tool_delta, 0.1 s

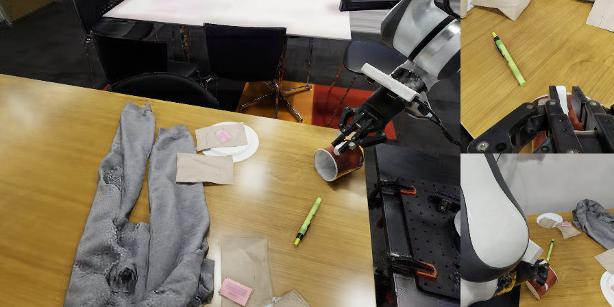R 274 486 501, -69 64 -35, -45 0 89, 21. Camera 605, 0 72 70, 100 0 0

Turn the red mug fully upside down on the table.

R497505498500500501501
